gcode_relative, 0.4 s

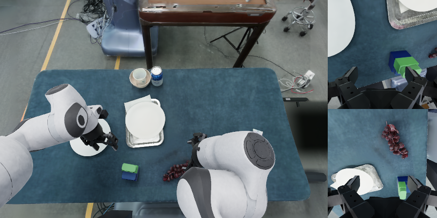R 338 -111 239, 10 29 -95, -97 22 -3, 85. L 377 223 129, -38 -24 -89, -4 -96 28, 85. Camera 247 -27 884, 39 1 -92, 2 -100 0

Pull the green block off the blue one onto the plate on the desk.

T1 G91 G1 X4.1 Y53.0 Z-26.3 A7.2 B-1.2 C-5.0 S84.9
T2 G91 G1 X-16.9 Y-54.6 Z6.5 A8.2 B3.4 C-3.4 S84.9
